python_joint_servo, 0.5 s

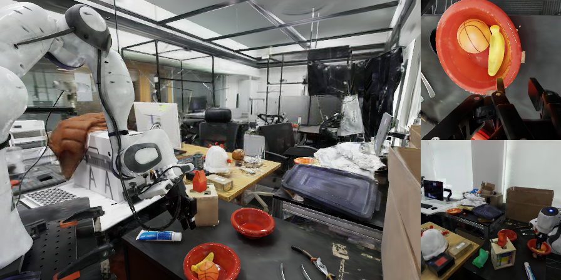R joints 50 48 -33 -142 17 184 -12, 461 -17 129, 16 -39 -91, -31 85 -42, 33. Camera 173 -567 551, 56 81 -20, 82 -57 -1
arm.servo_j([0.877, 0.839, -0.583, -2.476, 0.288, 3.216, -0.203])
arm.gripper.move(0.033)

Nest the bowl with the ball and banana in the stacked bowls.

arm.servo_j([0.875, 0.794, -0.564, -2.517, 0.312, 3.202, -0.231])
